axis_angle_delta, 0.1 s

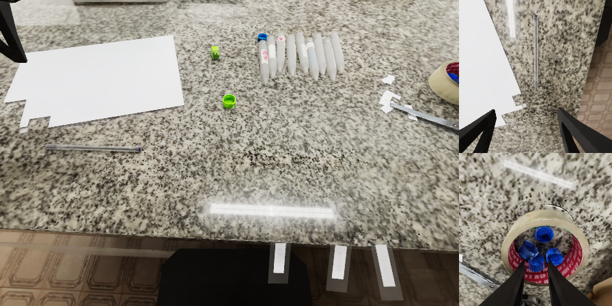R 488 -375 32, -1 0 -100, 24 -97 0, 26. L 388 265 119, 1 0 -100, -100 3 -1, 69. Base. Camera 220 27 258, 50 0 -87, 1 -100 1

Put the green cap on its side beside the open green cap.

right position: -0.2 0.1 0.6; rotation: 0.16 0.90 -0.40 1.0; gripper: 2.5
left position: 0.0 0.0 0.0; rotation: 0.38 -0.61 -0.69 0.1; gripper: 7.0
